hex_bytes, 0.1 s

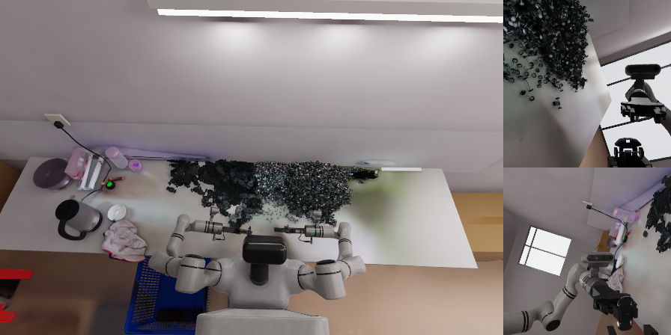R 110 1233 319, -100 1 5, 2 95 33, 37. L -34 1266 316, 96 26 -6, 23 -92 -32, 28. Camera 1431, -1 88 48, 100 1 0

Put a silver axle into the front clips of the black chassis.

7FA80080880080080069F7F670675198578E803FFF
